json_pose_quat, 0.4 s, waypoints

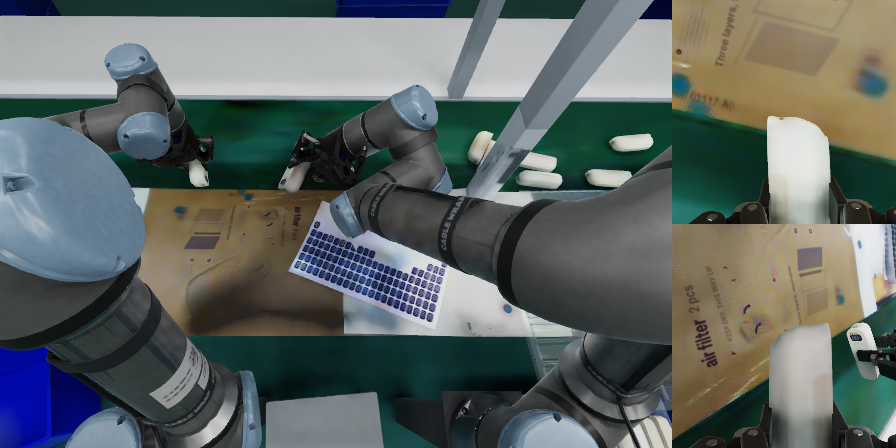R 529 72 142, 9 71 -70, 24 67 70, 39. L 586 342 65, 0 0 -100, -24 97 0, 39. Camera 88 -10 774, 43 0 -90, 0 -100 0
{"right": {"position": [0.529, 0.072, 0.142], "rotation": [0.004, -0.130, -0.913, -0.386], "gripper": 0.039}, "left": {"position": [0.586, 0.342, 0.065], "rotation": [0.001, -0.121, 0.993, -0.001], "gripper": 0.039}}

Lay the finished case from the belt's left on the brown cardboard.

{"right": {"position": [0.529, 0.072, 0.143], "rotation": [0.004, -0.129, -0.913, -0.387], "gripper": 0.000}, "left": {"position": [0.431, 0.377, 0.054], "rotation": [0.001, -0.155, 0.988, -0.001], "gripper": 0.000}}
